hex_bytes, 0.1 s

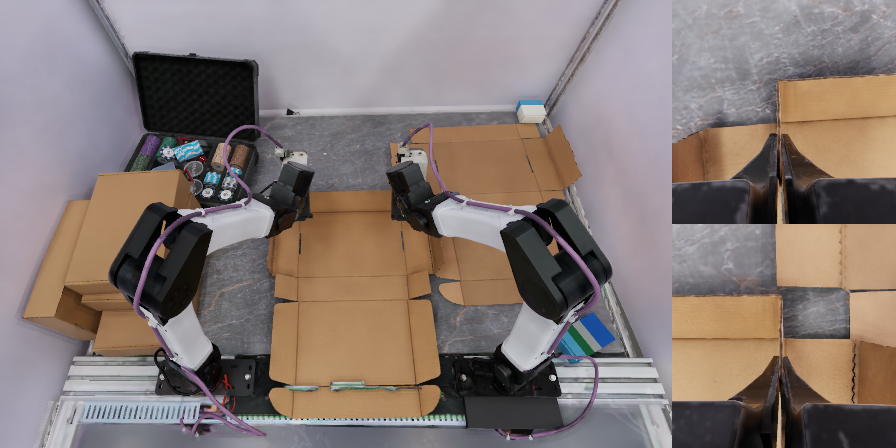R 137 800 500, -1 70 72, 100 0 1, 1. L -117 801 503, 2 70 71, 100 -1 -2, 1. Camera 852, -3 87 49, 100 3 0

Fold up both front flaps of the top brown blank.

81180482D80187C802FFF81580283680387B802FFF
